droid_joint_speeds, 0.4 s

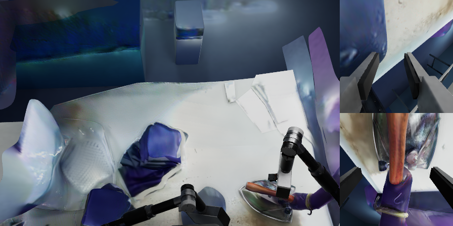R joints 143 -51 -125 -113 80 143 -12, 275 -406 169, -25 -19 -95, 93 -33 -18, 76. L joints -98 -106 165 -97 -37 89 -62, 130 -159 50, -45 -48 -75, -21 -76 61, 26. Camera 57 46 1337, 44 -1 -90, -4 -100 -1

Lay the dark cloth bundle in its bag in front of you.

[0.00, 0.00, 0.00, 0.00, 0.00, 0.00, 0.00, 0.08, -0.09, -0.02, -0.07, -0.20, -0.09, 0.21, -0.13, 0.68]
